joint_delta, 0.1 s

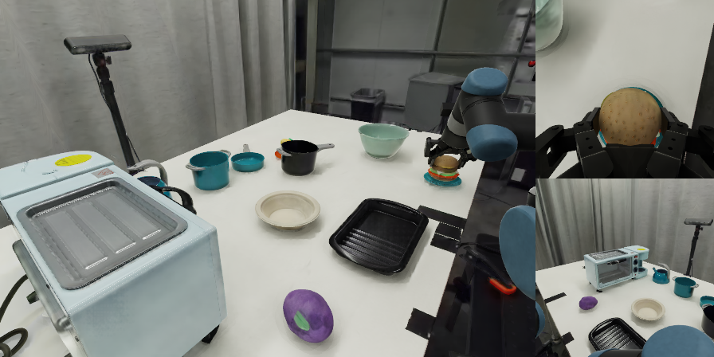R joints -249 -71 133 -182 -93 5, 302 -451 62, 12 -48 -87, -97 -26 1, 62. Camera 286 491 442, 49 -74 -46, -84 -55 -3

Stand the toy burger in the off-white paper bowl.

R526428491582487523461
